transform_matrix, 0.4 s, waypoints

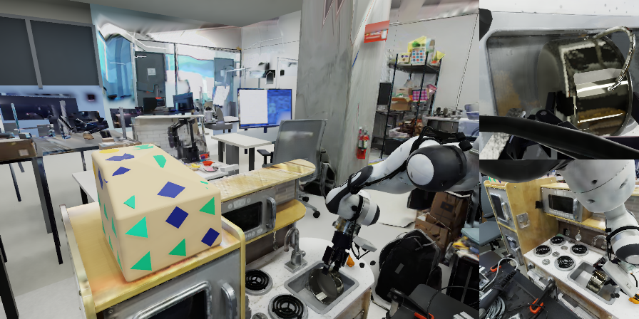R 614 -185 39, -3 51 -86, -2 86 51, 72. Camera 124 598 737, 78 -57 -27, -59 -81 0
matrix: -0.999 -0.020 -0.031 0.614 -0.033 0.862 0.505 -0.185 0.017 0.506 -0.862 0.039; gripper: 0.072

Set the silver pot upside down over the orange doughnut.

matrix: -1.000 -0.020 -0.012 0.618 -0.024 0.864 0.502 -0.185 0.000 0.502 -0.865 0.037; gripper: 0.031
